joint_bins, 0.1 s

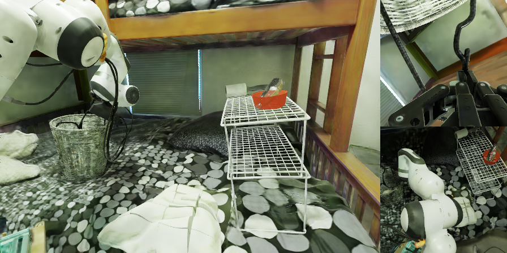R joints 1 39 56 -103 84 141 -97, 390 667 382, -26 96 -12, -78 -13 61, 7. Camera 220 -480 544, 50 81 -30, 84 -54 -4

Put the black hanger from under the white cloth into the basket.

128 128 128 128 128 127 129 98
